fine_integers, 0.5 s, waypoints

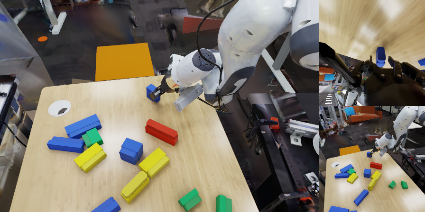R 586 -294 53, 41 -40 -82, 70 72 -1, 62. Camera 574 349 717, 0 -65 -76, -100 -1 1
58554,-29426,5276,9571,23731,-3100,6167

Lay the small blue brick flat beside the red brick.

59563,-30214,3476,9633,23763,-3007,6171
